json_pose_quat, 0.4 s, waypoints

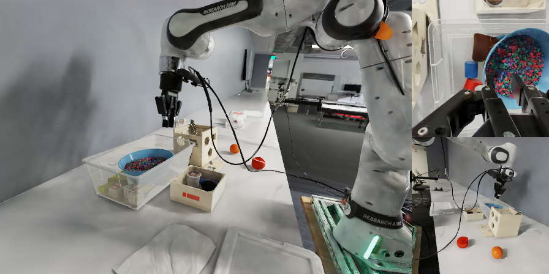R 648 -12 192, -5 20 -98, 12 97 19, 27. Camera 347 609 362, 24 -93 -29, -96 -27 8
{"arm": {"position": [0.648, -0.012, 0.192], "rotation": [0.030, -0.057, -0.993, -0.097], "gripper": 0.027}}

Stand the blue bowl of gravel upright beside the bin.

{"arm": {"position": [0.672, -0.021, 0.195], "rotation": [0.036, -0.081, -0.989, -0.119]}}
